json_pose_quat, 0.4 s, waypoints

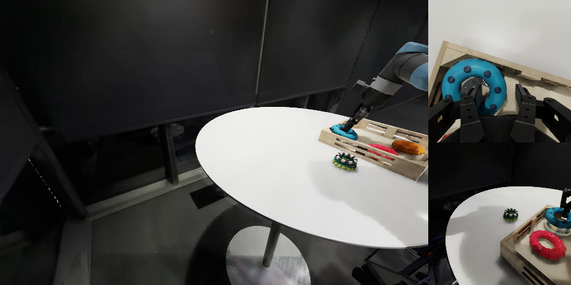R 563 -255 67, 28 11 -95, 33 -94 -1, 47. Camera 278 551 364, 76 -43 -50, -50 -87 -2
{"arm": {"position": [0.563, -0.255, 0.067], "rotation": [0.030, -0.974, -0.166, -0.151], "gripper": 0.047}}

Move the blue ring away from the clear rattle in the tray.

{"arm": {"position": [0.564, -0.254, 0.060], "rotation": [0.031, -0.974, -0.167, -0.151]}}
